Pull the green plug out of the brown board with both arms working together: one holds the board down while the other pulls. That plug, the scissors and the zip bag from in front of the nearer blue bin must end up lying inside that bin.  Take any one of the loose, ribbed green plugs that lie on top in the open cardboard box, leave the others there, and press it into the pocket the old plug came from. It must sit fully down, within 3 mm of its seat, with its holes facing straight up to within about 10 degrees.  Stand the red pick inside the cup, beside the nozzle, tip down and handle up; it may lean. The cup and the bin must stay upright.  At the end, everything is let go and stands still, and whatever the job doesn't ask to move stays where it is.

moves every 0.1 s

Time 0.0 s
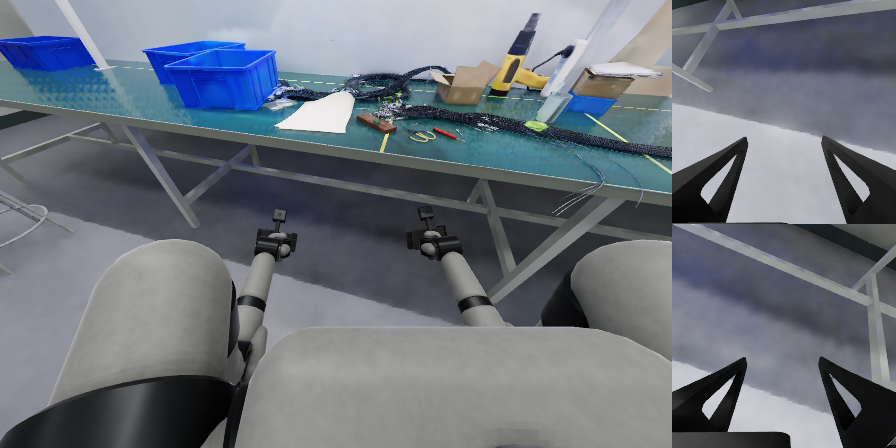C546 R582656384511564576598481502089e573604265 L446658384487567573598522497089e454604267

R497496486498500501460 L500494500500500500483
R492491472497501504460 L499489499499500500483
R492491464496501504460 L499485499500500500491
R497500475496501502460 L498492498
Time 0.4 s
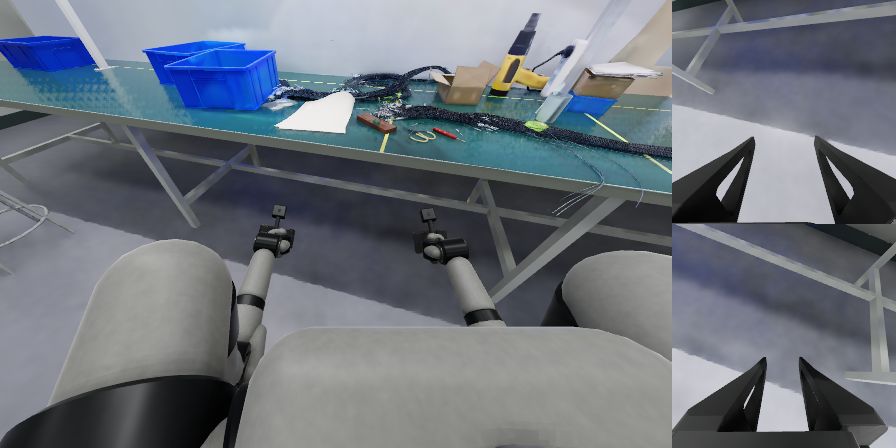C546 R579652375509567574599484503032e574607257 L446653385487566574598522497071e454604267

R498498475496501502461 L497494497
R495492469496502503476 L497493495
R494488465496502504500e492508472 L497487497499500499500e502502497
R496499476496501503500e491506483 L498492498e504502498
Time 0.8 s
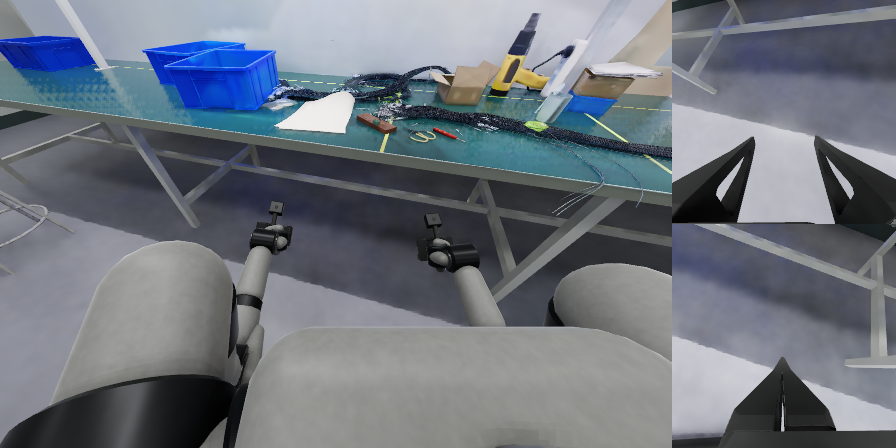C546 R578649364508570571599487502000e573609249 L445649384487567573598522498071e453604266

R494498477496501503500 L499494497
R491493470496501504500 L501492496
R491487466496501505500 L499487497499501499500
R494497476496501503500 L498492498
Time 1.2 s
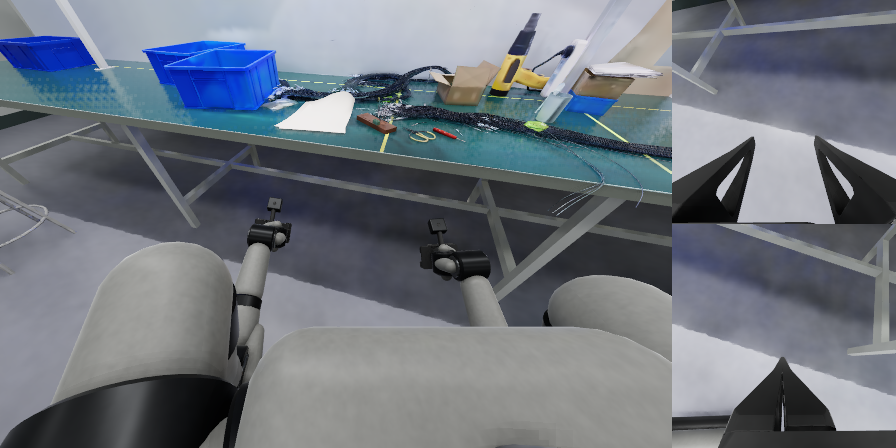C546 R576645354506574567600491501000e571610241 L445645383488567573598521497071e454604265

R494496477497500503500 L496492497
R493493469496501504500 L497490496498501499500
R493490465496501504500 L497486497
R492490466494501505500 L495484496499500498500
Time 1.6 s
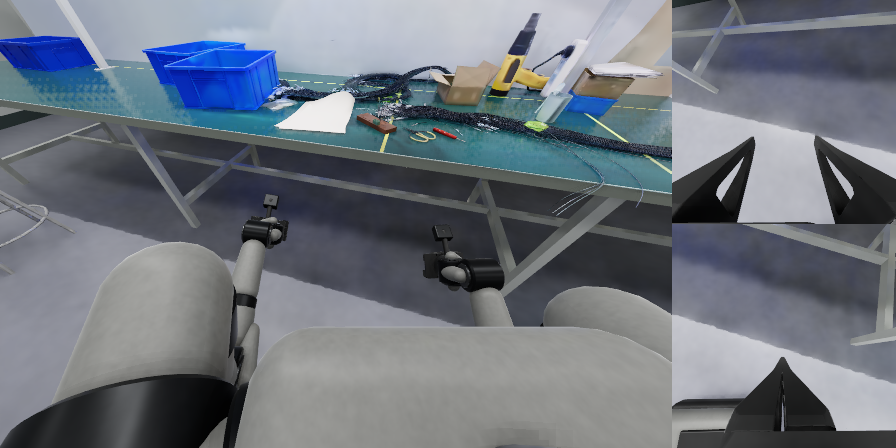C546 R573642342503577563600496500000e570610234 L443640382489568572598519497071e452603265

R493485467493501505500 L495480495499500497500
R497480481496501502500 L493478494499501497500
R501475494 L494477494498501497500
R500472501 L492474493498500498500
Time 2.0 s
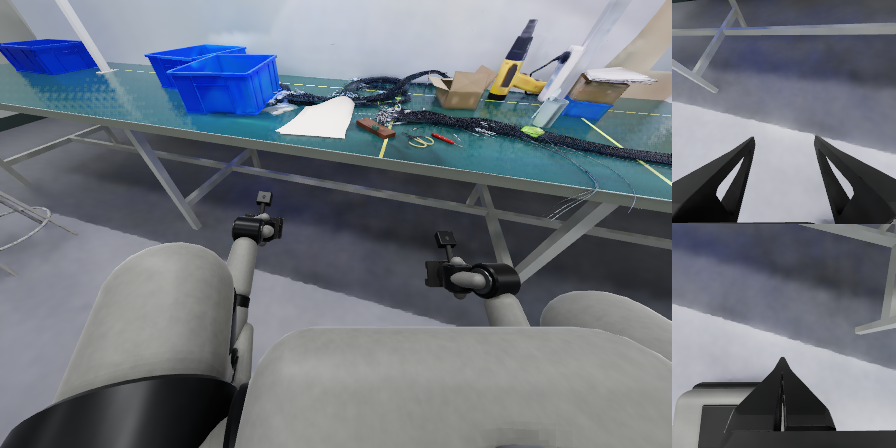C546 R572642334500581559600499500000e577609229 L440638378490569572599516498071e450604262

R500472501 L493475492498501497500
R500472501 L493475492498501497500
R500472501 L491475491498500497500
R500471501 L493475492498501497500
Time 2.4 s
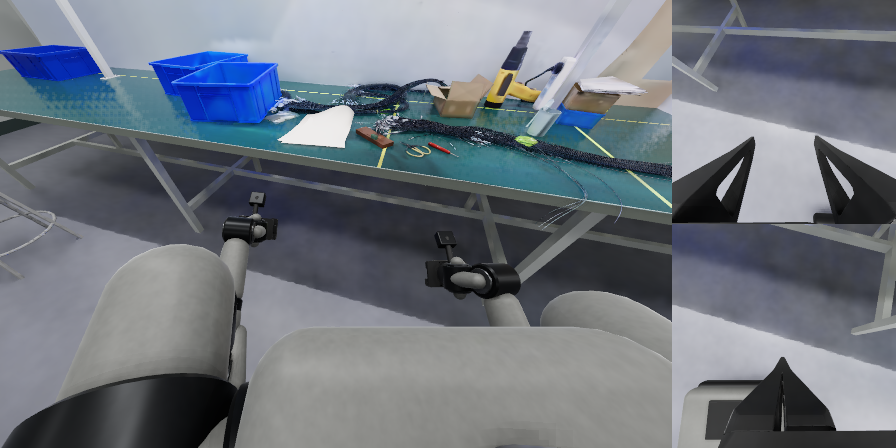C546 R571640335501581559600499499000e575607230 L436636378494570571599512497071e447602262

R500471501 L491475492498501497500
R499472501 L491475491498501497500
R499472501 L491474490498500497500
R499473501 L492475491498501497500
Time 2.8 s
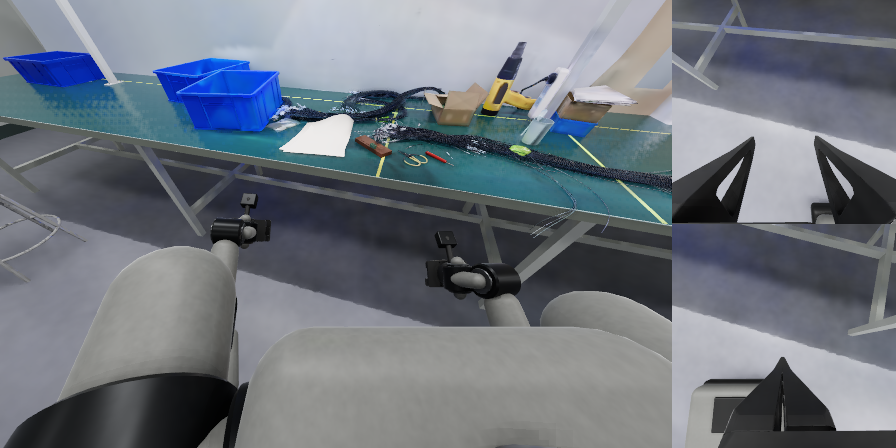C546 R568645332501581559600499499000e572611227 L429640372497572570600508496071e442606257

R499472501 L492475491498501497500
R499472501 L491475491
R499472500 L492475491498501498500
R500473500 L492475491498501497500
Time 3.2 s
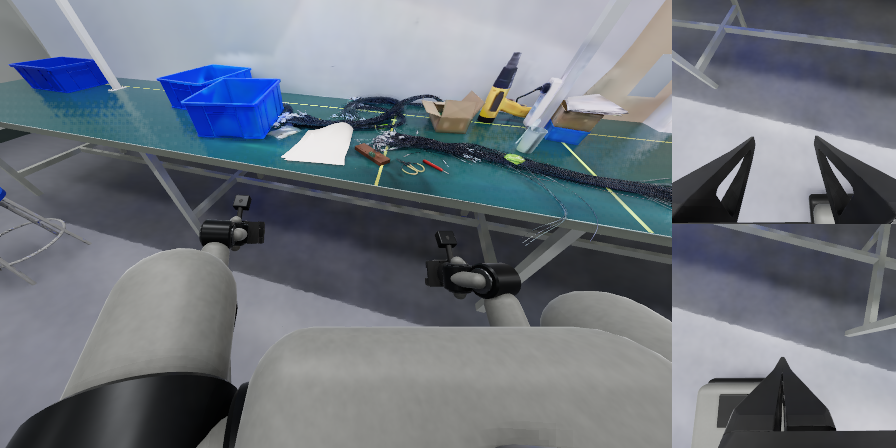C547 R573642337500580559600499500000e578609232 L430637372498573569600505497071e446603258

R500474500 L490474491
R500474500 L491474491499500498500
R500474500 L493475491
R500474500 L493475491498501498500
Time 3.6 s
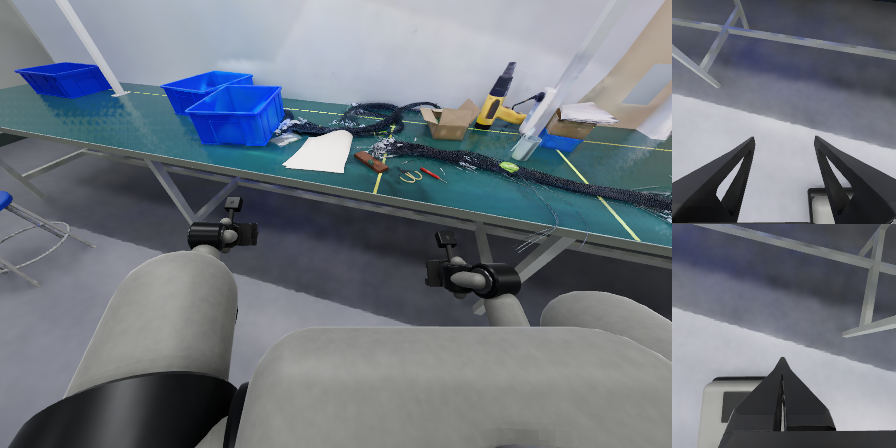C546 R573640337501580559600499500000e577607232 L425634370500573568600502497071e443601256

R500473500 L493475492
R500474500 L491474492
R500473500 L493474492
R500474500 L494474493
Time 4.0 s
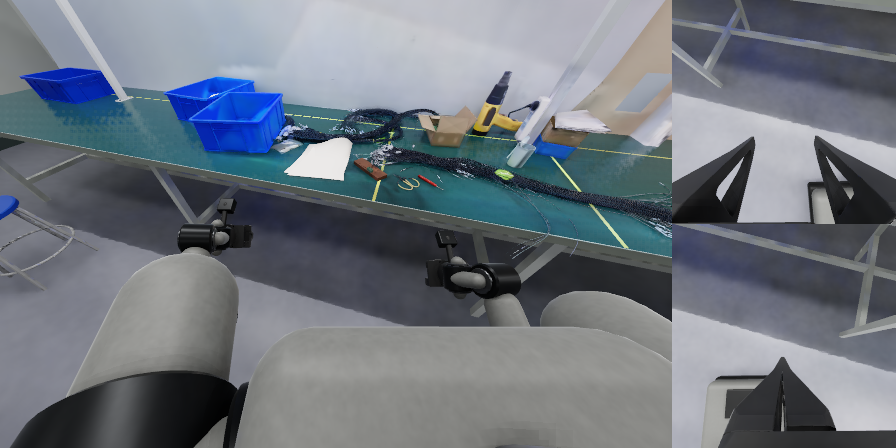C545 R572640338501580559600499499000e576608233 L421635369501574568600502497071e440601256

R500474500 L494474493
R500474500 L494473494
R500474500 L495474494
R500474500 L496474495
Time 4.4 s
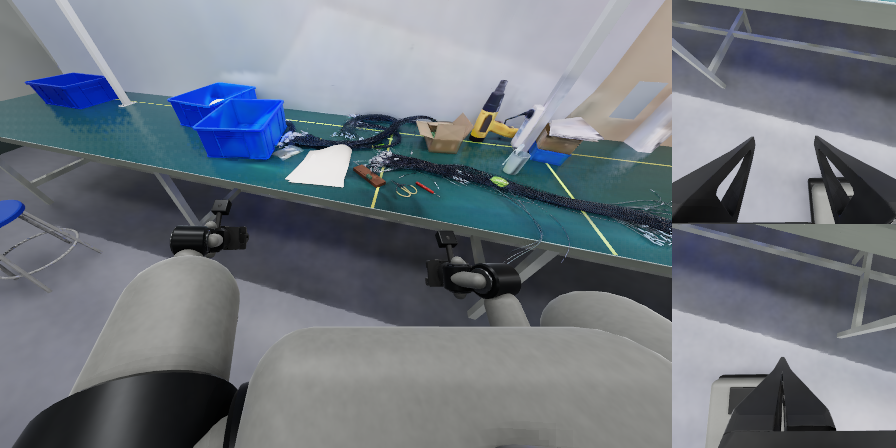C546 R577640335502580559600499499000e580608230 L423635365501574567600502496071e443601253

R500474499 L496474495
R500474499 L497473495
R500473500 L498473495
R500474500 L498473497
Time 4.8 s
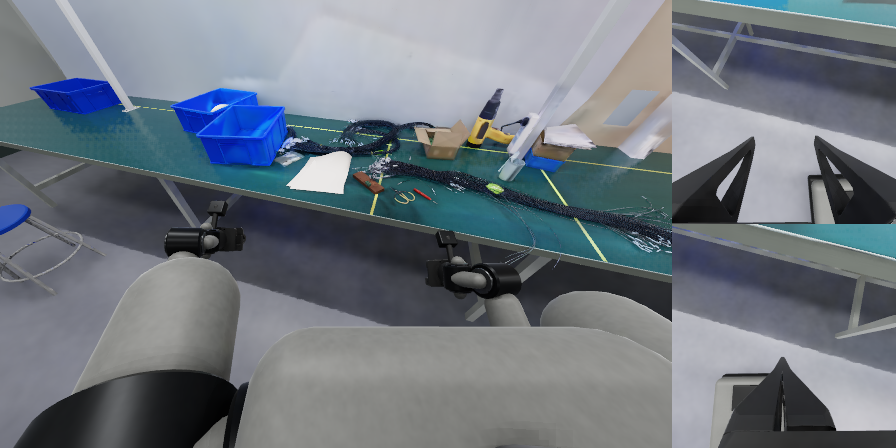C546 R570639337501580560600499500000e575607232 L414633364500574567600502497071e437599252

R499474500 L499474497
R500474500 L500473498
R499474500 L500473498
R499482500 L501482499
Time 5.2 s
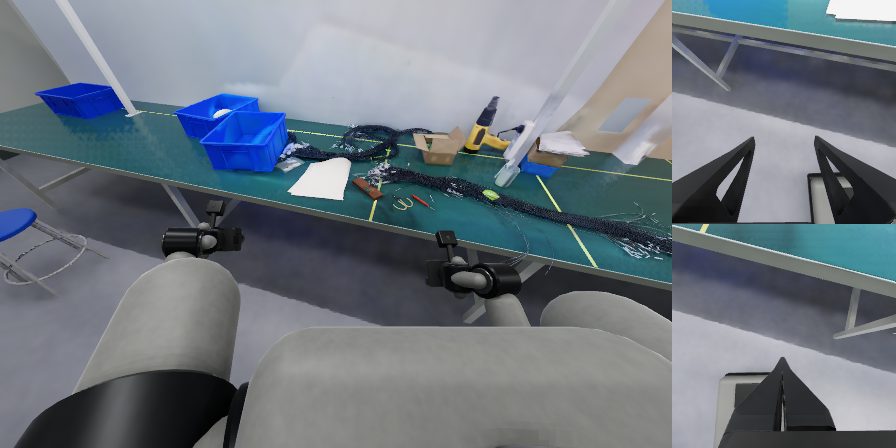C545 R571640335501580560600499499000e575608230 L414633362501574568600502497071e437600250

R499490500 L501491499
R500497500 L502498498
L502500498
L502500499
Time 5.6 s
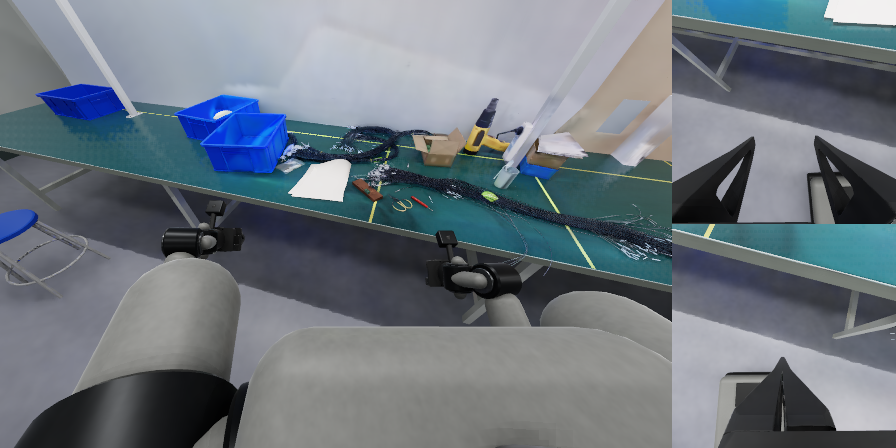C546 R571637339501580559600499500000e577604235 L414630365501574568600502497071e437597253

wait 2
B505501499
B510501497
B515502496
B518503496
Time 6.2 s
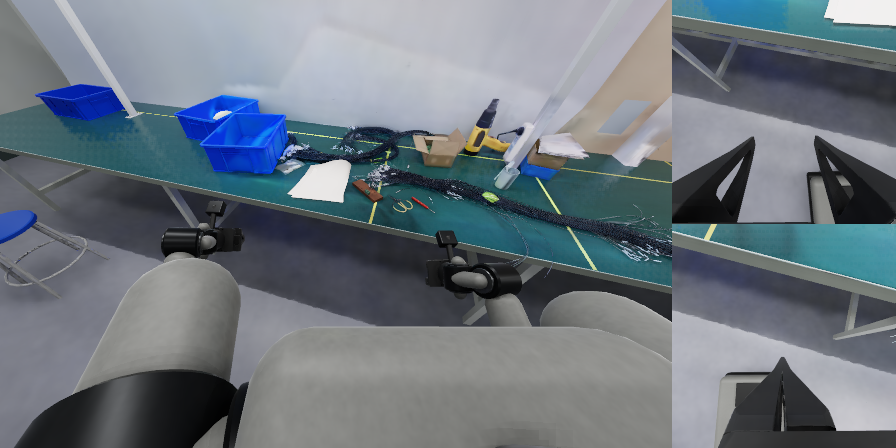C546 R572640340501580560600499500000e577607235 L416633366501574567600501497071e438600255

B519503496
B519503496
B519503496
B519503496
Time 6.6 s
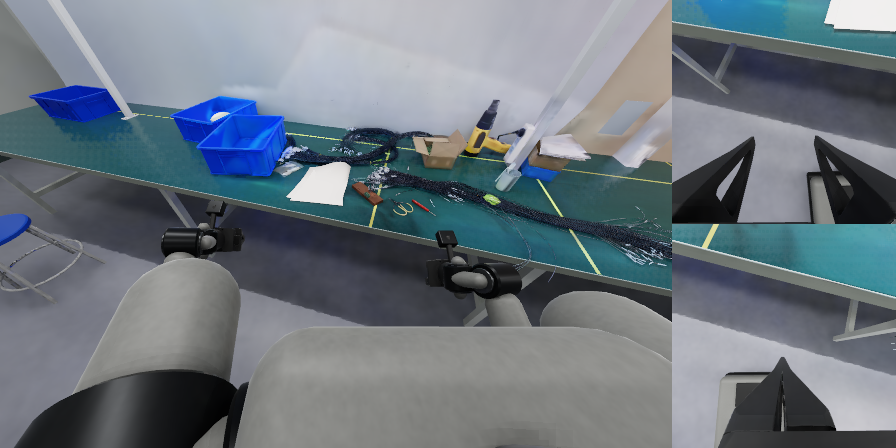C545 R571640338501580560600499500000e577607233 L415634363501574567600501497071e438600251

B519503495
B519503495
B519503495
B519504495
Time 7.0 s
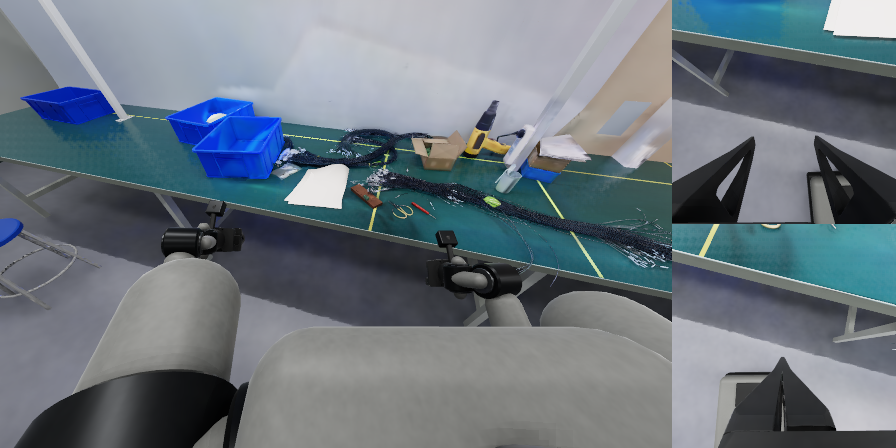C546 R572640337500580560600499500000e578607232 L416634362501574567600501497071e439600251

B519504496
B519504496
B519503496
B519503495
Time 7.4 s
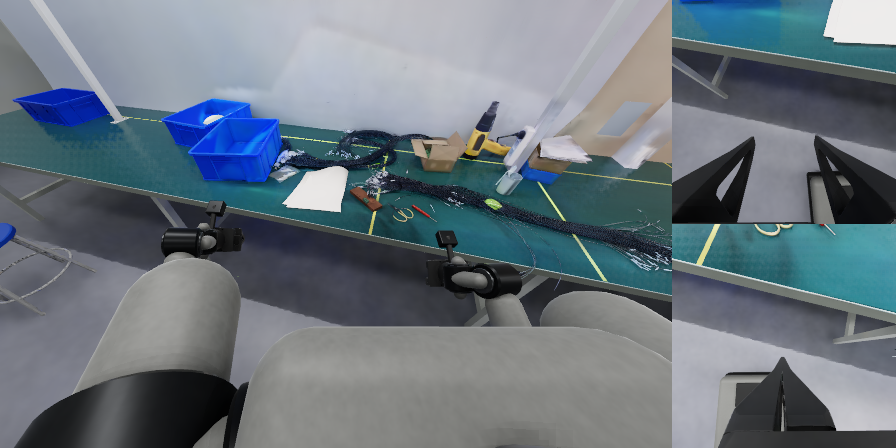C546 R571643340501580560600499499000e576610235 L415637367501574567600501496071e436603255

B519503495
B519503495
B519503496
B519503496
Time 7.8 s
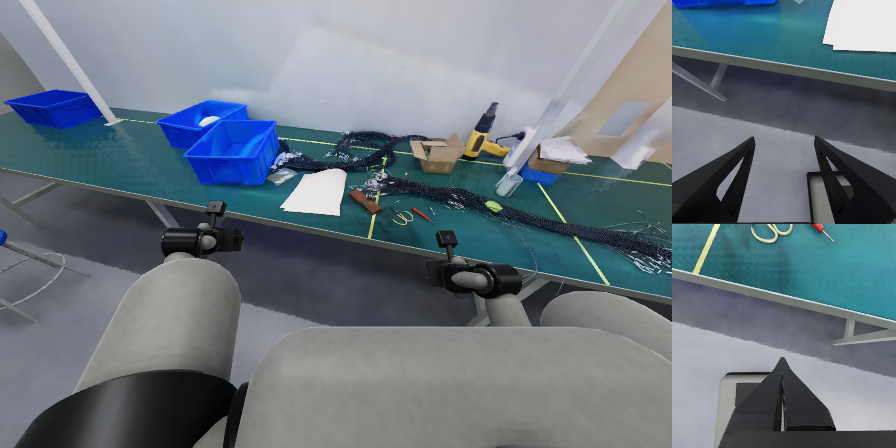C546 R571641338501580560600499499000e576608233 L415635365501574567600501496071e437601253

B519503495
B519504495
B519504495
B519504496
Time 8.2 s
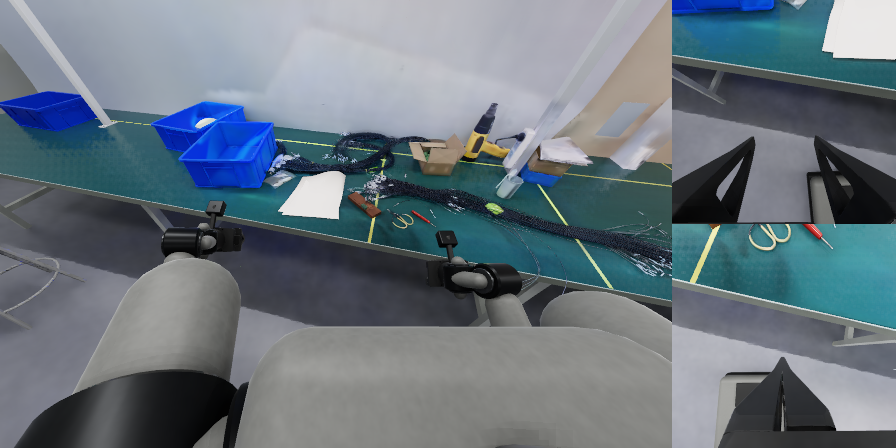C546 R572640337501580560600499499000e577607232 L416633364501574567600501496071e438600252

B519503496
B519503496
B519503495
B519503495
